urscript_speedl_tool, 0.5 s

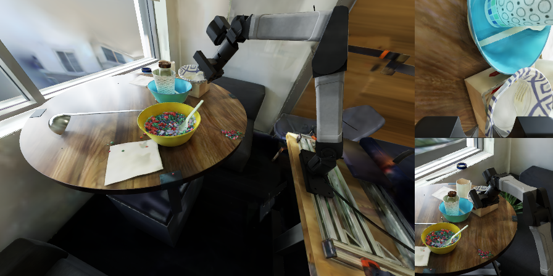R 24 221 652, -49 83 29, -67 -56 49, 21. Camera 295, 6 67 74, 100 -10 0

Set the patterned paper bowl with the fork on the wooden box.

speedl(in_tool([0.002, 0.011, -0.107, 0.01, 0.00, 0.00]), a=5)
rq_move(72)
